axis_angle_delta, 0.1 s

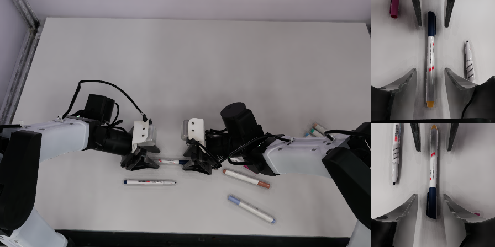R 260 44 32, -1 89 -45, 100 0 -2, 31. L 266 127 31, -2 -89 -46, -100 0 4, 34. Camera -21 40 780, 46 1 -89, 3 -100 0

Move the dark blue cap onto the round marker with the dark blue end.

right position: 0.2 0.0 -1.0; rotation: 0.02 -0.24 -0.97 1.5; gripper: 3.2
left position: -0.1 -0.2 -0.7; rotation: -0.23 -0.50 -0.84 2.3; gripper: 3.3
